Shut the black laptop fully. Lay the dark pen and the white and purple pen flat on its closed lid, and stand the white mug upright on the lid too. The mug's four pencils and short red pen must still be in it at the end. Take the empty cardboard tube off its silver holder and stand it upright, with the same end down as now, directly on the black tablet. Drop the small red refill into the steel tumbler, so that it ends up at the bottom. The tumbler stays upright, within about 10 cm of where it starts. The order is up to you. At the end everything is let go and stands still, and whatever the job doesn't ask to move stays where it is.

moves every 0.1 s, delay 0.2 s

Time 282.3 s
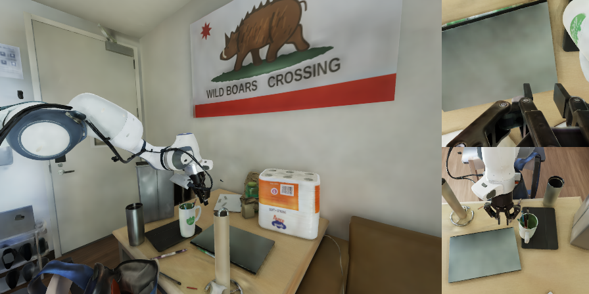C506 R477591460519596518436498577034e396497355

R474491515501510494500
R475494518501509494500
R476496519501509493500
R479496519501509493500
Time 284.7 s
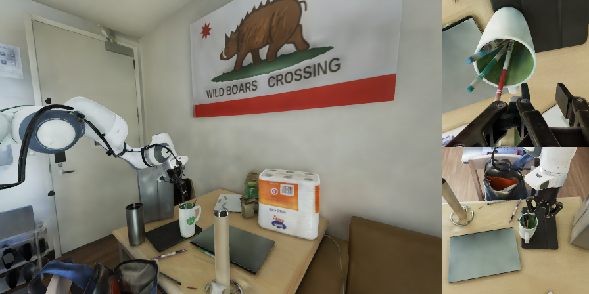C506 R450590483528595517449500586036e384498367

hold
hold
hold
hold
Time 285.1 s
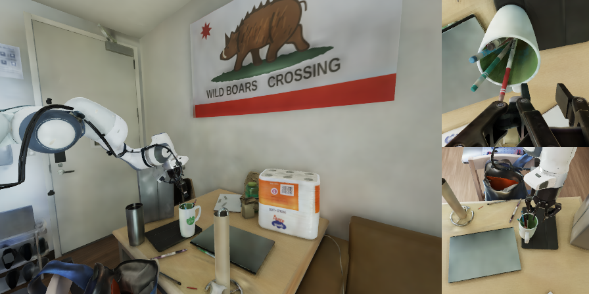C506 R451590482529594516450501587036e384498367

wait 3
R500511499
R500521499
R500530499
R500533499
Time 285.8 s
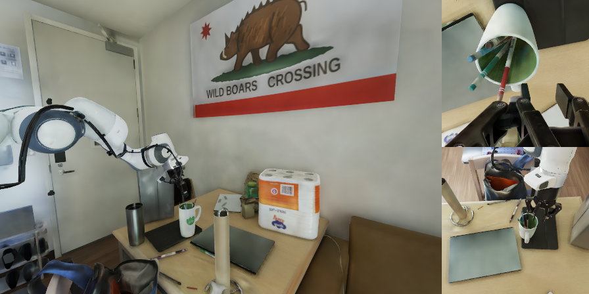C506 R451591483530594517450500587036e384498367

R499530499
R499519499
R499514499
R499510499
